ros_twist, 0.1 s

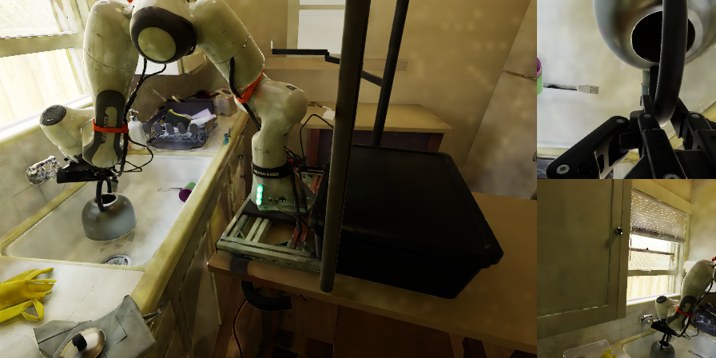R 603 116 89, 29 -44 -85, 87 49 4, 18. Camera -247 763 600, 27 -82 -51, -95 -31 0

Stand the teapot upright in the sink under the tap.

twist: {linear: {x: 0.000, y: 0.000, z: 0.000}, angular: {x: 0.00, y: 0.00, z: 0.00}}
gripper: {position: 0.000}
